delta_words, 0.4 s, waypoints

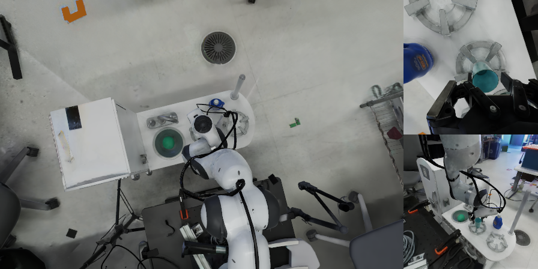R -5 1435 113, -1 100 -1, -25 -1 -97, 61. Camera 1503, -1 100 7, 100 1 0

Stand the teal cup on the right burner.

R left 1 down 3 away 3 tipaway 0 close 53
